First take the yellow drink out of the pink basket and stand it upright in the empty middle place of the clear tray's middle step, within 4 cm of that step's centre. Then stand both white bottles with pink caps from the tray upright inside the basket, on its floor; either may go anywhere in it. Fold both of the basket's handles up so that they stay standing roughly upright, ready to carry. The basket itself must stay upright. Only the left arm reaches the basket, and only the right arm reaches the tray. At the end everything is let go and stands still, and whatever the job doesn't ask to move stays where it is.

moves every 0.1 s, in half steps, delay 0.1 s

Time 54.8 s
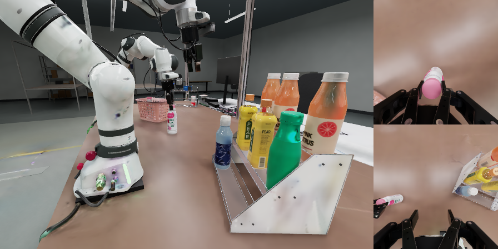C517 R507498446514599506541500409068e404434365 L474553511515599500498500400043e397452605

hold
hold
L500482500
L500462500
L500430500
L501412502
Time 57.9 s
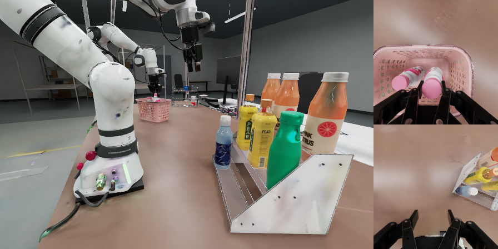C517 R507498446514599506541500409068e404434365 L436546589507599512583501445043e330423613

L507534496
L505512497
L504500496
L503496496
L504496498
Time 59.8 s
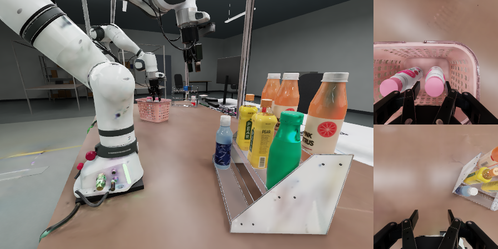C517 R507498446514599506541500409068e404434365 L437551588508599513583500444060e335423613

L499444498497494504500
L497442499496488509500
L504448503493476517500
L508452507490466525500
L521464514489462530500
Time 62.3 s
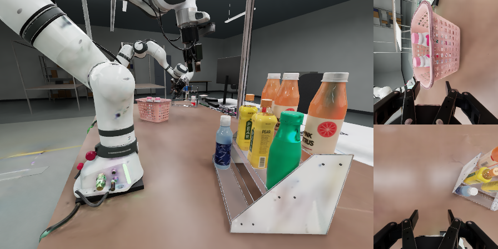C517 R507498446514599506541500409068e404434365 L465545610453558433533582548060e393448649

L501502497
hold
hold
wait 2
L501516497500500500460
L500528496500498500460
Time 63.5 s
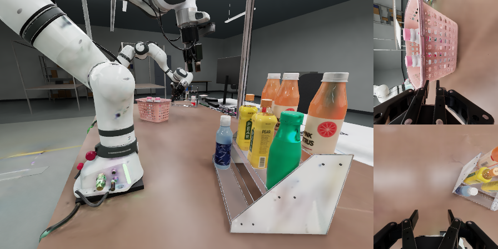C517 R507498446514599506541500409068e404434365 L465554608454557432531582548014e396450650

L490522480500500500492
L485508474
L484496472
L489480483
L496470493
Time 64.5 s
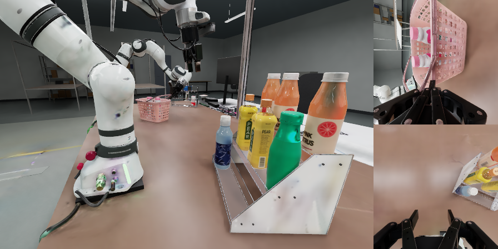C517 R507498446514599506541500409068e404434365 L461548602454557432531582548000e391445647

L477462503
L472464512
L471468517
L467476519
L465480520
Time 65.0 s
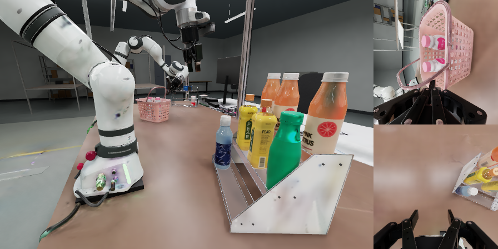C517 R507498446514599506541500409068e404434365 L455539605454557432531582548000e385439645

L471486517
L476490514
L501486520
L521476528
L537462542
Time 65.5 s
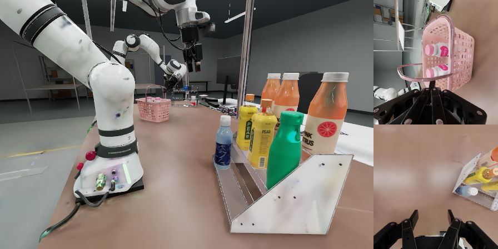C517 R507498446514599506541500409068e404434365 L451535610455557431531582548000e380435645

L540460552
L502486553
L463514550
L436536541
L437538539
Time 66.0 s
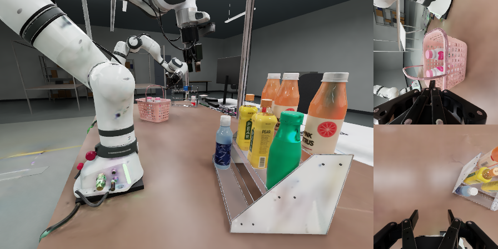C517 R507498446514599506541500409068e404434365 L451532622454556431530583547000e381437648

L438536536
L436538537
L438536536
L439534535
L455526525
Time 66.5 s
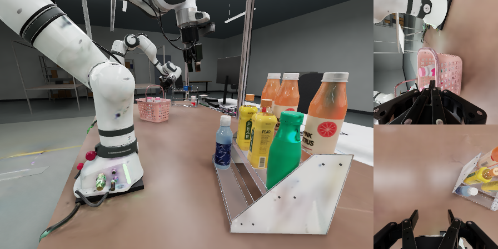C517 R507498446514599506541500409068e404434365 L434541631454556431531583547000e374433648

L467520519
L486510507
L495504503
hold
hold
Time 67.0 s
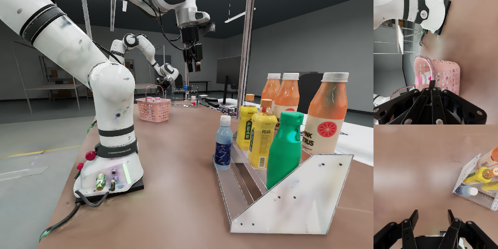C517 R507498446514599506541500409068e404434365 L429544635454557431531582548000e373432648

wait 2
L499514498
L498526496
L497534495
L497534495
L498530496
L498532496
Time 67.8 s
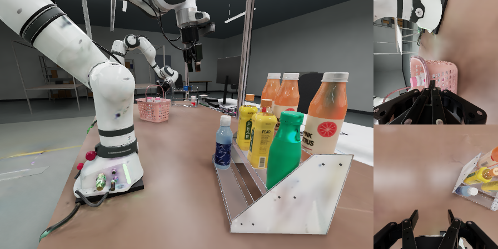C517 R507498446514599506541500409068e404434365 L428551634454557432531582548000e374434649

L497532495
L494530492
L489520483
L486512478
L486500476
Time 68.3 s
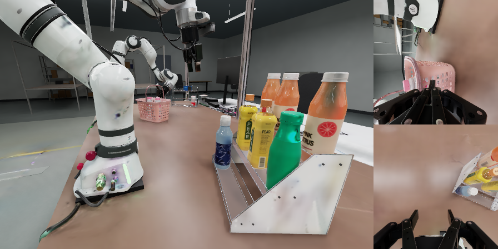C517 R507498446514599506541500409068e404434365 L426557631454557432531582548000e376435650

L486492476
L493478486
L499470494
L502464499
L500464500
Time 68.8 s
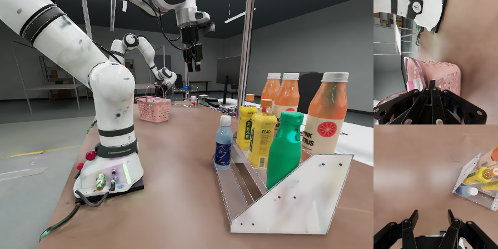C517 R507498446514599506541500409068e404434365 L424554627454557432532582548000e373432646

L500464496
L499460489
L507458483
L512458480
L522464478
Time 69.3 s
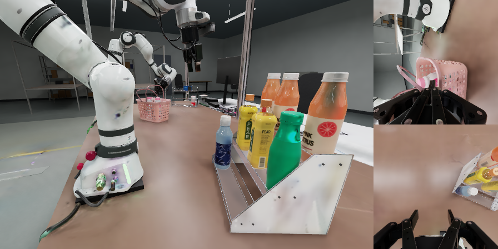C517 R507498446514599506541500409068e404434365 L424545626454557432532582548000e369429643

L528466479
L534472478
L536478477
L530486480
L523492484
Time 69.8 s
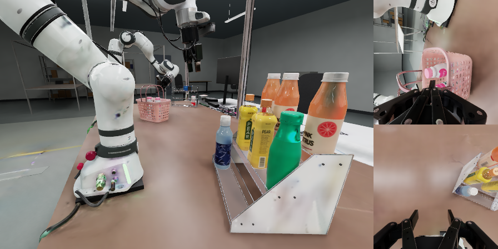C517 R507498446514599506541500409068e404434365 L432537620454558432532582548000e369429641

L515486504
L513480521
L511474535
L511474539
L511478530
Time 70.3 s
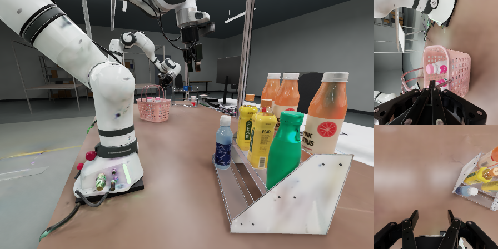C517 R507498446514599506541500409068e404434365 L435534622455557432531582548000e370430643

L509484522
L503492510
L500498504
hold
hold
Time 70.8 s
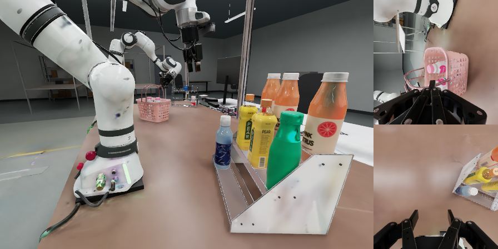C517 R507498446514599506541500409068e404434365 L437531627455557432531582548000e371430644

L502490504505500497540
L504480507508500494540
L508464512515500490540
L508460512519500488540
L510454515524500486539
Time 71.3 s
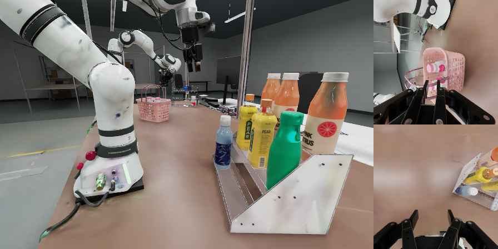C517 R507498446514599506541500409068e404434365 L438527629457563435535578552022e367429641

L511446517526500485530
L509444518525500483520
L511448517523500484512
L510460515519498488500
L508466512517500489500
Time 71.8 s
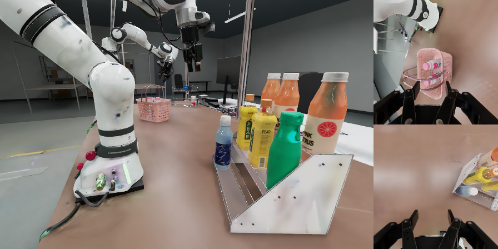C517 R507498446514599506541500409068e404434365 L441512634469582452546557568060e354424632

L506476508512500492500
L503482505509500495500
L502494504
hold
hold
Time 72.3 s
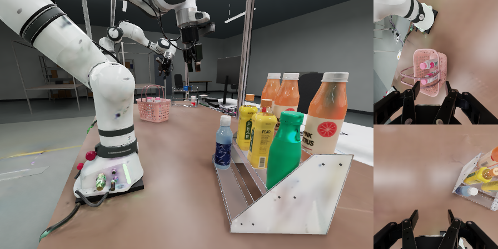C517 R507498446514599506541500409068e404434365 L442507635473587459548549573061e350423628

hold
hold
hold
hold
hold
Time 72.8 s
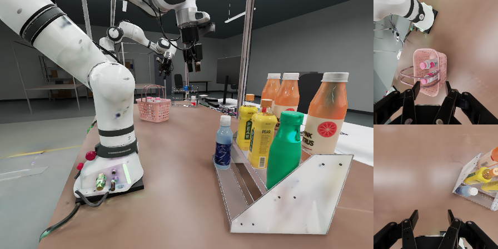C517 R507498446514599506541500409068e404434365 L442507635473587459548549573061e350423629

hold
hold
hold
hold
hold
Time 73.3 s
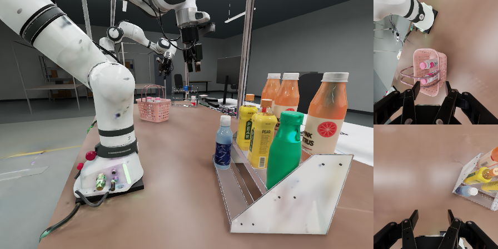C517 R507498446514599506541500409068e404434365 L442507635473587459548549573061e350423629

hold
hold
hold
hold
hold
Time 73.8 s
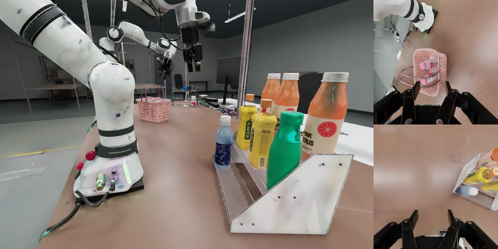C517 R507498446514599506541500409068e404434365 L442507635473587459548549573061e350423629

done
